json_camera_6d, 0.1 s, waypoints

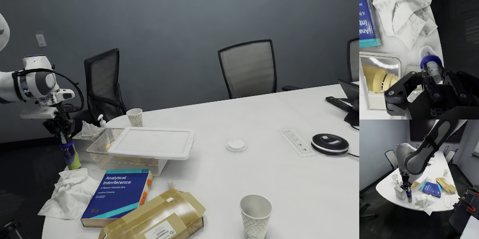R -476 84 981, 11 90 43, -97 1 23, 27. Camera 635, -11 -88 -46
{"arm": {"position": [-0.476, 0.084, 0.981], "rotation": [-0.199, 0.441, -0.875, -0.974, 0.008, 0.225], "gripper": 0.027}}

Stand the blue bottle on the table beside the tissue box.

{"arm": {"position": [-0.477, 0.086, 0.992], "rotation": [-0.197, 0.467, -0.862, -0.974, 0.011, 0.228], "gripper": 0.000}}
